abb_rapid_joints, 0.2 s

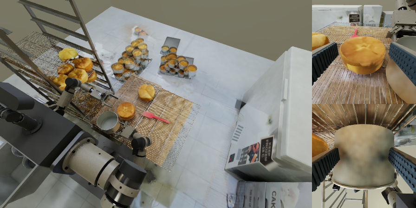R joints 101 -100 70 108 51 -88 -54, 245 -92 61, 4 90 -44, -100 4 0, 74. L joints 53 102 92 80 119 89 60, 384 3 132, 10 -95 -29, -99 -11 0, 76. Camera 47 -521 1036, 45 24 -86, 48 -88 1
T_ROB_R: MoveAbsJ [100.7,-99.7,70.5,107.7,51.4,-87.6,-54.0], vmax, fine, tool0;
T_ROB_R: g_MoveTo 74.4;
T_ROB_L: MoveAbsJ [52.6,102.2,91.9,80.4,119.5,89.1,60.1], vmax, fine, tool0;
T_ROB_L: g_MoveTo 75.6;

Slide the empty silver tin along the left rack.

T_ROB_R: MoveAbsJ [100.8,-100.4,69.7,107.2,50.6,-87.1,-53.6], vmax, fine, tool0;
T_ROB_R: g_MoveTo 75.6;
T_ROB_L: MoveAbsJ [52.5,101.2,93.3,80.6,118.4,88.1,59.2], vmax, fine, tool0;
